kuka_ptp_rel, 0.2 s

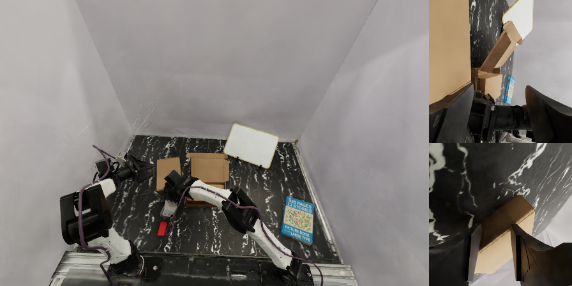R joints 58 145 119 -30 -14 -117, 328 240 31, 8 59 -80, -3 81 59, 41. L joints 28 96 49 10 64 -47, 381 319 157, 72 -64 -27, 9 -29 95, 64. Camera -104 6 887, 68 0 -73, 3 -100 3

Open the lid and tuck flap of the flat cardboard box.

R: PTP_REL {A1 -0.08, A2 -0.05, A3 -0.09, A4 0.02, A5 -0.04, A6 -0.07}
R: GRIP(40.0)
L: PTP_REL {A1 0.80, A2 2.51, A3 -1.18, A4 3.77, A5 0.98, A6 -0.52}
L: GRIP(64.9)
